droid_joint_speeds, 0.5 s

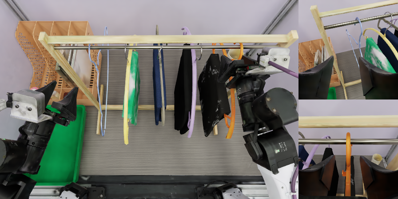R joints 17 75 99 -22 16 1, 386 -230 517, 100 4 4, 4 -100 -3, 53. L joints -24 61 98 -32 -10 7, 287 217 539, 97 -25 6, -24 -97 -10, 49. Camera 85 3 970, 37 0 -93, 0 -100 0

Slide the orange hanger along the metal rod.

[0.17, -0.24, -0.01, -0.21, 0.16, -0.01, 0.40, 0.00, 0.00, 0.00, 0.00, 0.00, 0.00, 0.44]
